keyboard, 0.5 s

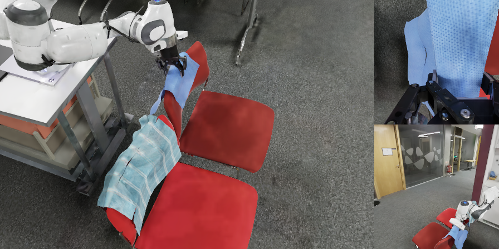R -53 953 990, 16 98 -12, 95 -19 -23, 66. Camera 1705, 0 80 60, 100 0 0

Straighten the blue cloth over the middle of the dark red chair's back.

> d3 r4 w1 k3 l10 z16
